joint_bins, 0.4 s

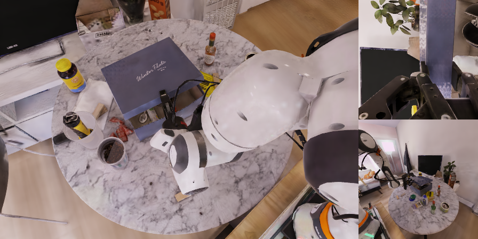R joints 25 28 0 -136 -128 108 73, 605 87 204, 90 -40 -14, -17 -2 -99, 31. Camera 240 320 884, 35 -28 -89, -65 -76 -1

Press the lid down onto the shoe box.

128 140 127 131 125 123 135 0
